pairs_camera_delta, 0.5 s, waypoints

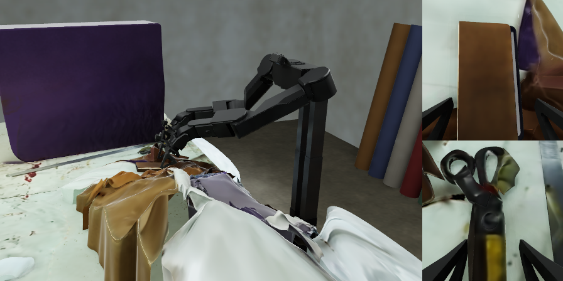R -252 21 2314, -53 83 -16, -65 -28 71, 61. L -236 100 1977, -65 75 17, -24 -40 88, 99. Camera 831, 0 -94 -34

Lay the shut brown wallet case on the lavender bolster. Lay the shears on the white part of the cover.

R: position x=-3 y=+4 z=-11 rotation rx=-1.3 ry=-0.3 rz=-0.1 grip=+1 | L: position x=+8 y=+18 z=+8 rotation rx=-0.1 ry=+0.2 rz=-1.0 grip=+1
